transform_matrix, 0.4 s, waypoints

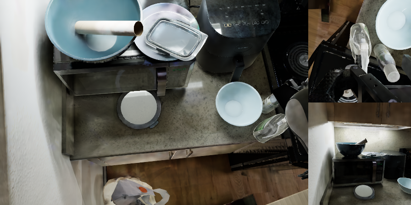R 414 -214 318, 0 -2 -100, 99 14 0, 62. Camera 342 252 1126, 27 -10 -96, -34 -94 0
matrix: -0.137 0.991 0.000 0.414 0.990 0.137 -0.020 -0.214 -0.020 -0.002 -1.000 0.318; gripper: 0.062

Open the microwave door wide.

matrix: -0.298 0.953 0.059 0.440 0.951 0.302 -0.069 -0.158 -0.084 0.036 -0.996 0.324
